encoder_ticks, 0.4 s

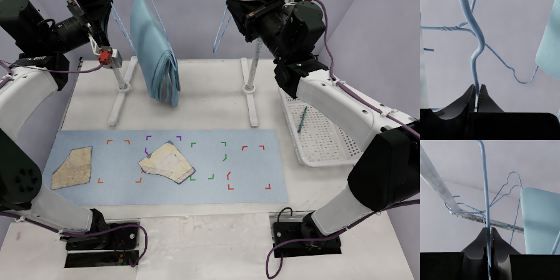R joints 19 101 82 29 -11 81, 505 -64 402, 86 49 17, 24 -8 -97, 3. L joints 8 99 79 26 60 99, 515 244 391, 61 -79 5, 23 11 -97, 3. Camera -10 7 692, 44 -3 -90, -1 -100 3
2260,3200,2982,2380,1924,2970,3,2137,3177,2951,2349,2733,3172,3

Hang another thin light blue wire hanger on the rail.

2262,3190,2967,2373,1929,2967,0,2137,3177,2951,2350,2733,3172,0
